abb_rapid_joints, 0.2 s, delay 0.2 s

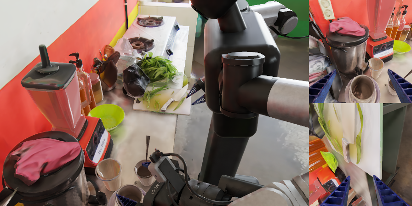R joints 69 -46 15 -132 -21 -11 13, 107 -229 56, 75 22 -63, -66 14 -74, 46. L joints 87 59 49 -124 11 -41 32, 246 409 303, 88 -39 -28, -41 -91 -1, 103. Camera 138 718 823, 12 -75 -64, -99 -16 -1
T_ROB_R: MoveAbsJ [69.0,-46.4,15.3,-131.6,-20.9,-11.0,12.9], vmax, fine, tool0;
T_ROB_R: g_MoveTo 45.7;
T_ROB_L: MoveAbsJ [86.7,59.3,49.3,-124.3,10.6,-41.2,31.9], vmax, fine, tool0;
T_ROB_L: g_MoveTo 103.4;

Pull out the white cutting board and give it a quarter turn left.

T_ROB_R: MoveAbsJ [69.3,-34.7,21.8,-117.6,-11.5,-29.5,2.2], vmax, fine, tool0;
T_ROB_R: g_MoveTo 46.5;
